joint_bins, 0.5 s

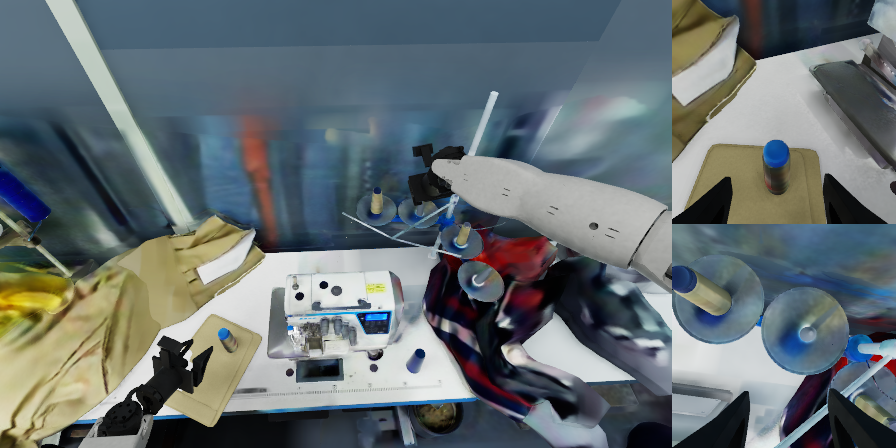R joints -69 -36 87 73 -102 -41 -37, 785 -172 397, 52 1 -85, 19 -98 11, 48. L joints -23 24 8 -88 16 0 27, 462 388 193, 85 -32 -41, -36 -93 0, 55. Torso joints -65. Base. Camera 157 60 1001, 66 0 -75, 0 -100 0

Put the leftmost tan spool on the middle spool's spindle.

121 153 138 104 120 129 127 139 128 128 128 128 128 128 128 160 128 128 128 128
